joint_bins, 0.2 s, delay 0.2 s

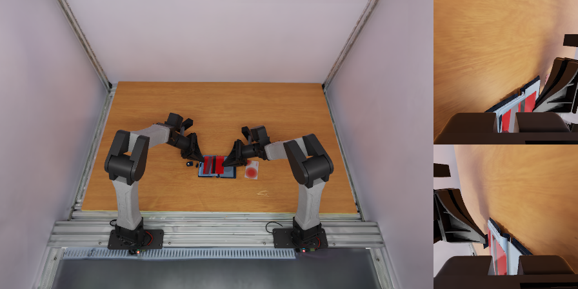R joints 20 117 55 9 -55 44, 294 -30 23, 5 89 -46, -4 -46 -89, 3. L joints -17 119 73 -28 47 -21, 315 67 25, -4 -76 -65, -4 -65 76, 0. Camera -141 14 947, 50 -1 -86, -1 -100 1

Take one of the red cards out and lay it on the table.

124 125 127 121 126 122 0 128 128 128 128 128 128 0
